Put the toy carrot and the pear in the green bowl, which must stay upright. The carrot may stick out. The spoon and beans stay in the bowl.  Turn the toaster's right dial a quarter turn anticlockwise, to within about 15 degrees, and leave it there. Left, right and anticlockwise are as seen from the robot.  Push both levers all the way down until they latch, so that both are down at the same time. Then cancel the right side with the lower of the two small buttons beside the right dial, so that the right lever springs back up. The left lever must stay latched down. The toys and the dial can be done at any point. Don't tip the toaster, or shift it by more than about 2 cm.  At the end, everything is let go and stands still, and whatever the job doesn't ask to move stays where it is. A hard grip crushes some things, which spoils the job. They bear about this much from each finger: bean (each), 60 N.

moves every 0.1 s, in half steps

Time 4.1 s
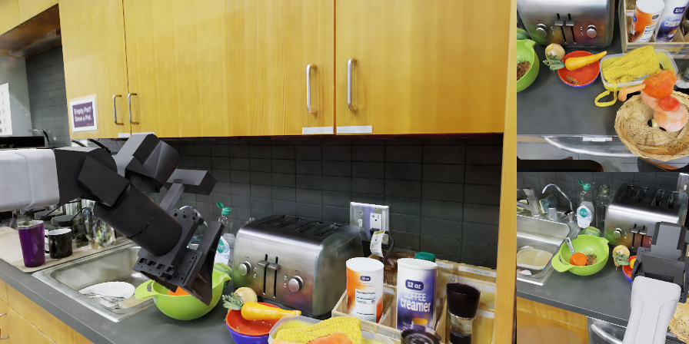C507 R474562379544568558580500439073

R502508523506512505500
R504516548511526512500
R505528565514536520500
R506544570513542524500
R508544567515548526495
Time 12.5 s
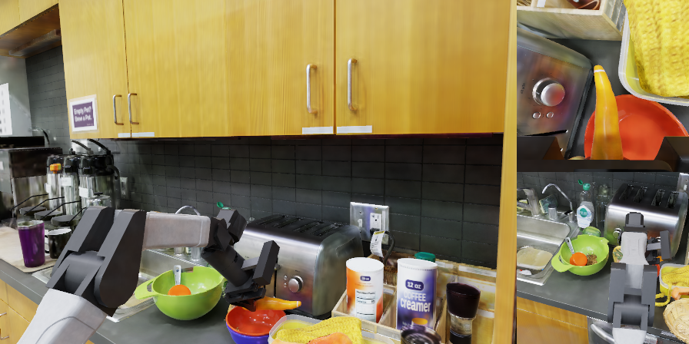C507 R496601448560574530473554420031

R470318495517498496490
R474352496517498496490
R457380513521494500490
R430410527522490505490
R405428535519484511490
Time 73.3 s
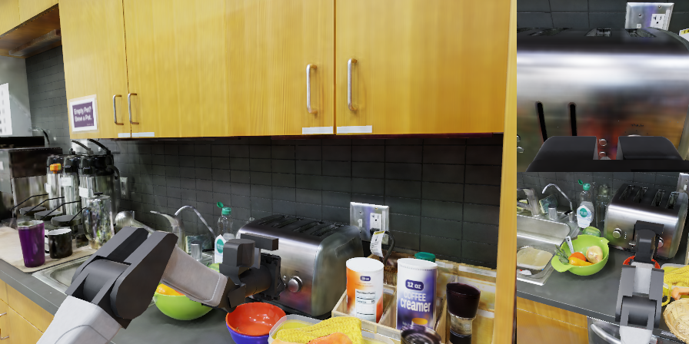C507 R514599463559516579580499441000

R500504506
hold
hold
hold
hold
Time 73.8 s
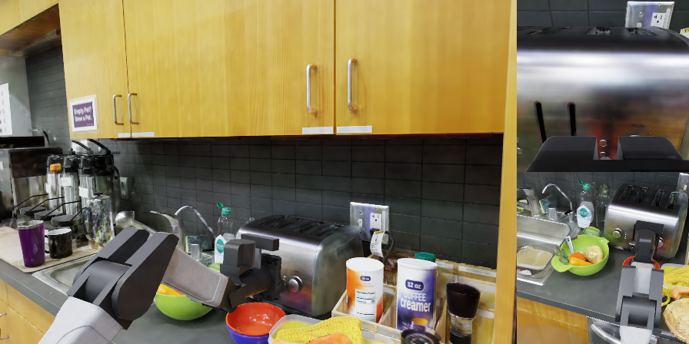C507 R514599463559516579580499441000

hold
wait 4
R496470502505498497500
R496438505511498493500
R473432485510498495514
R454424464510500495509
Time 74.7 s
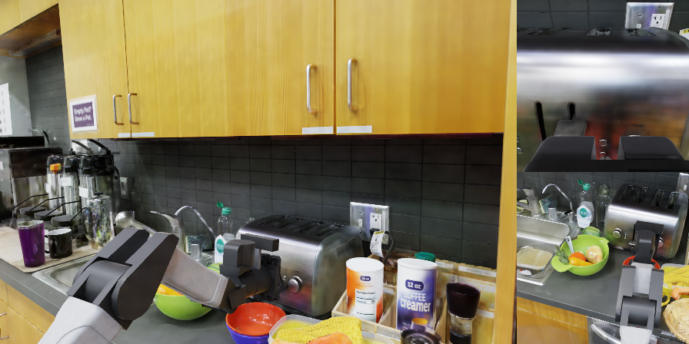C507 R514599463559515579580499441001

R448422456508500496507
R431412473508500496527
R417408490510500495537
R410418495508500496520
R426430495507500498500
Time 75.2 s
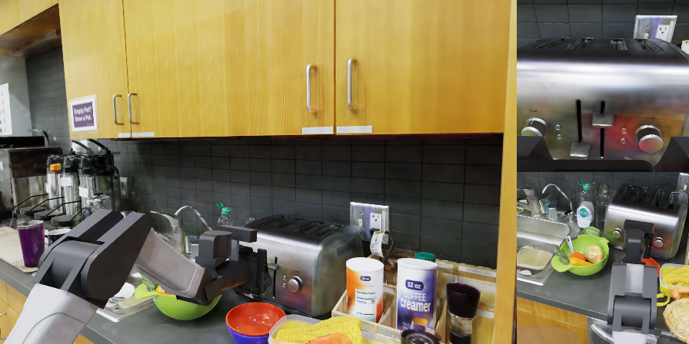C507 R500591460557515581582499442041

R442448488504504498532
R457460482503506500533
R462470480500506500520
R460470482
R463466485
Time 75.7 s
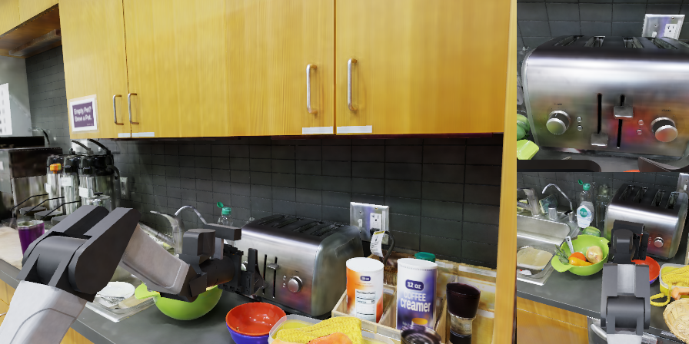C507 R493592460558517580581498442074

R468460486503504500500
R470456485
R472454484
R472456484
R475458484504502498500
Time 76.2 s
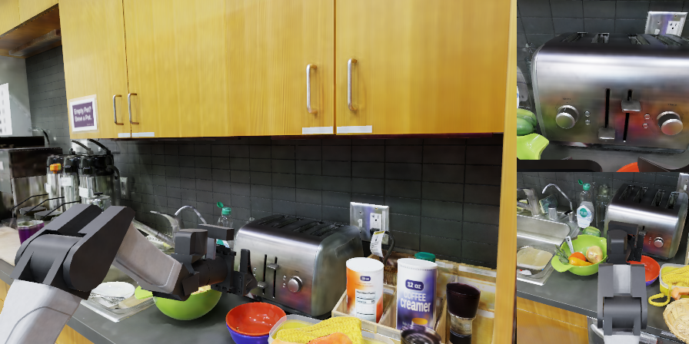C507 R489592460558518579581498441074

R479460485
R485456484
R487456484
R487456484
R487456484
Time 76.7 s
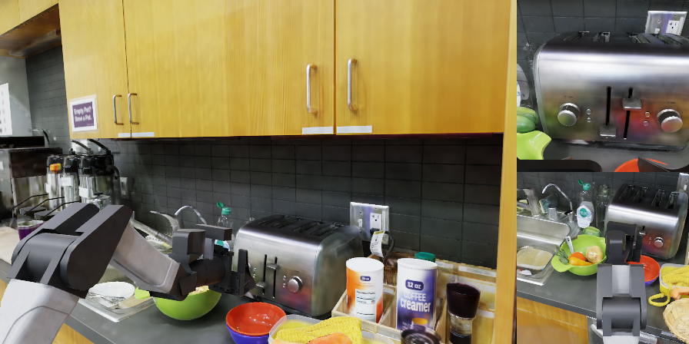C507 R488592459559518579580498441074

R488458490
R491468495
R497486497
R500504497
R501510498
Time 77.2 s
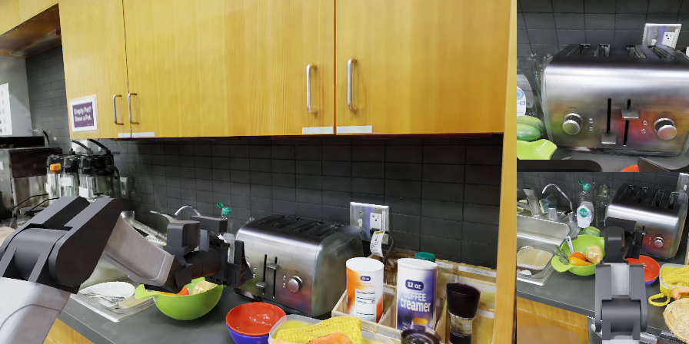C507 R487586458559515579580498440074

R501508498
R502504501
R502504501
hold
hold
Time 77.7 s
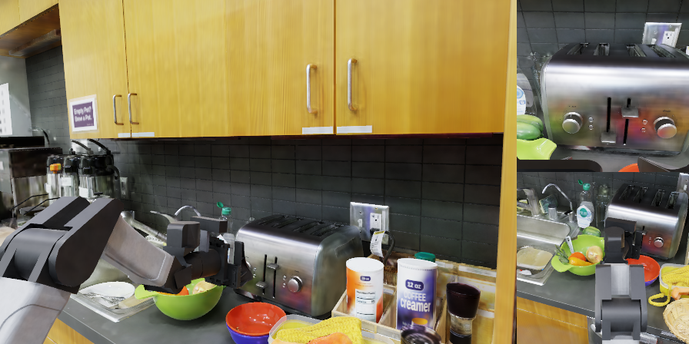C507 R487587458559516579580498440074

hold
hold
hold
hold
hold
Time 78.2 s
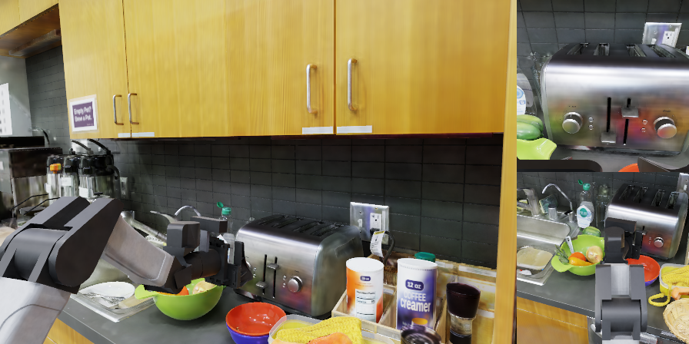C507 R487587458559516579580498440074

hold
hold
hold
hold
